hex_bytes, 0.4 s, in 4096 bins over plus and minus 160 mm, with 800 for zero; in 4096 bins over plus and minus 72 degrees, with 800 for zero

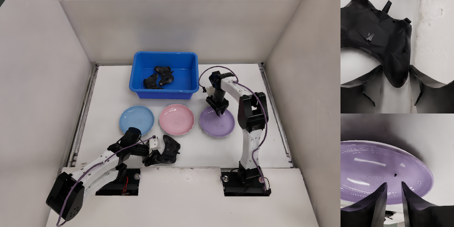R 269 929 524, 3 100 -6, 85 1 52, 22. L -68 930 267, 88 48 -2, 10 -21 -97, 45. Camera 967, -1 87 49, 100 1 0

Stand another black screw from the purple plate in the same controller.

7F68258807F980A80DD218008008008008008008EE
